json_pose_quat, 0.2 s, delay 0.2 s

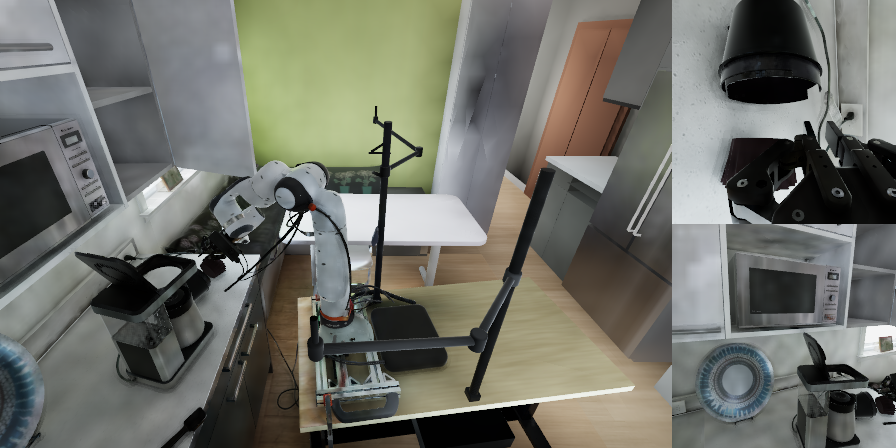R 547 -298 153, 78 -1 -62, 61 -20 77, 20. Camera 79 891 976, -8 -86 -50, -100 9 0
{"arm": {"position": [0.547, -0.298, 0.153], "rotation": [0.278, 0.697, 0.569, 0.336], "gripper": 0.020}}

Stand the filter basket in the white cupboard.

{"arm": {"position": [0.569, -0.303, 0.148], "rotation": [0.290, 0.681, 0.567, 0.361], "gripper": 0.021}}
